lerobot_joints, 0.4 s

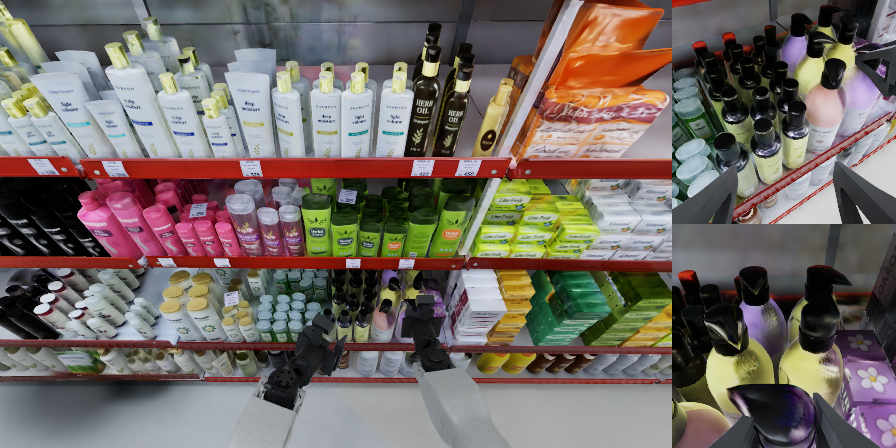R joints -2 -3 13 65 -8 4 -8, 642 -140 189, 94 4 -33, 4 -100 -1, 30. L joints -12 11 -14 -92 1 12 16, 525 86 251, 78 -46 -43, -51 -86 0, 59. Torso joints -345. Base. Camera 157 62 1042, 68 2 -73, 2 -100 -1
{"right_j1.pos": -2.1, "right_j2.pos": -3.1, "right_j3.pos": 13.4, "right_j4.pos": 65.4, "right_j5.pos": -7.6, "right_j6.pos": 4.0, "right_j7.pos": -8.5, "right_grip.pos": 34, "left_j1.pos": -12.0, "left_j2.pos": 11.2, "left_j3.pos": -14.1, "left_j4.pos": -92.1, "left_j5.pos": 0.9, "left_j6.pos": 12.4, "left_j7.pos": 16.0, "left_grip.pos": 66, "t1.pos": -345.0, "forward.pos": 0.0, "left.pos": 0.0, "turn_left.pos": 0.0}

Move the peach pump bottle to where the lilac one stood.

{"right_j1.pos": 0.6, "right_j2.pos": -3.9, "right_j3.pos": 13.2, "right_j4.pos": 72.8, "right_j5.pos": -7.6, "right_j6.pos": -1.5, "right_j7.pos": -9.0, "right_grip.pos": 16, "left_j1.pos": -12.0, "left_j2.pos": 11.2, "left_j3.pos": -14.1, "left_j4.pos": -92.1, "left_j5.pos": 0.9, "left_j6.pos": 12.4, "left_j7.pos": 16.0, "left_grip.pos": 67, "t1.pos": -345.0, "forward.pos": -0.1, "left.pos": -0.2, "turn_left.pos": 0.0}
